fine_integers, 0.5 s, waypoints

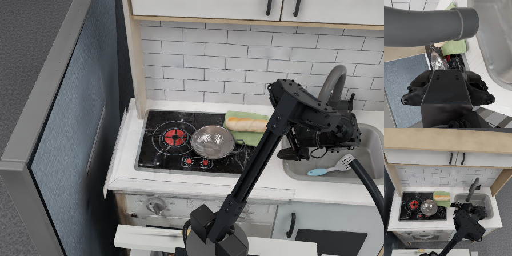R 285 -110 134, 30 81 -51, -29 -43 -85, 56. Camera -405 -10 900, 68 9 -73, 12 -99 -1
28541,-11001,13379,-20500,4981,-1421,5570

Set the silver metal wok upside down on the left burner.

29315,-7603,12882,-19631,3611,-1976,5573
